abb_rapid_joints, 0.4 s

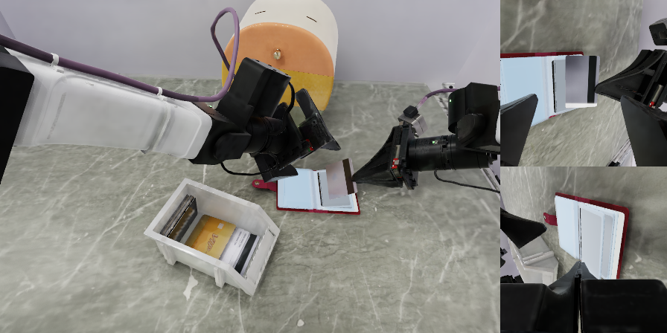R joints -10 109 59 -17 -52 14, 365 -232 57, 39 73 -57, -3 -60 -80, 0. L joints -45 123 83 6 5 -61, 378 -138 90, 52 -65 -55, -3 -66 75, 91. Camera -14 -20 501, 66 -1 -75, 1 -100 3
T_ROB_R: MoveAbsJ [-10.4,108.7,58.6,-16.6,-51.8,14.0], vmax, fine, tool0;
T_ROB_R: g_MoveTo 0.2;
T_ROB_L: MoveAbsJ [-45.2,122.7,82.8,6.5,5.1,-60.5], vmax, fine, tool0;
T_ROB_L: g_MoveTo 91.3;

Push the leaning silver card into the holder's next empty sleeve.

T_ROB_R: MoveAbsJ [-9.7,108.5,58.5,-17.3,-53.6,15.4], vmax, fine, tool0;
T_ROB_R: g_MoveTo 0.0;
T_ROB_L: g_MoveTo 91.6;
